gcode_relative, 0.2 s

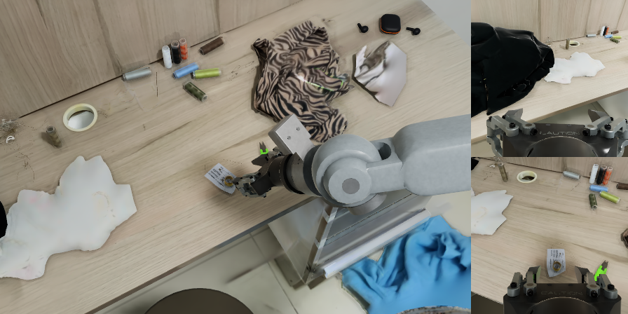R 495 -142 99, 59 19 -79, 30 -95 0, 54. L 296 440 204, 74 -33 -59, -40 -92 2, 101. Camera 85 102 977, 44 -24 -87, -48 -88 0

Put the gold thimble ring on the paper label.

M2
